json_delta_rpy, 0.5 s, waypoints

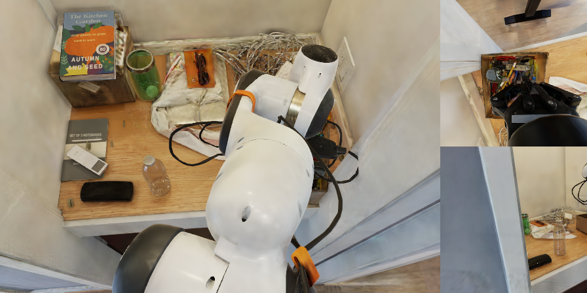R 619 -278 140, -16 4 -99, 13 99 2, 7. Camera 235 -110 943, 46 1 -89, 1 -100 0

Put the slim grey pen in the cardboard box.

{"arm": {"position": {"x": 0.6, "y": -10.8, "z": -40.0}, "rotation": {"roll": -0.8, "pitch": 2.3, "yaw": 1.1}, "grip": 0.01}}
